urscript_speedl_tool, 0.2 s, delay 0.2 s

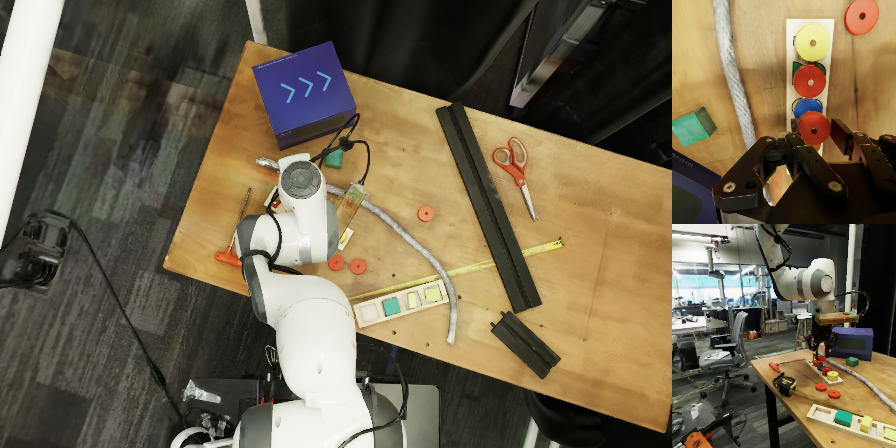R -64 1305 251, -1 100 2, -51 2 -86, 35. Camera 1374, 0 99 17, 100 0 0

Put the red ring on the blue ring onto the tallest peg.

speedl(in_tool([-0.089, -0.006, -0.006, -0.02, 0.01, 0.00]), a=5)
rq_move(192)
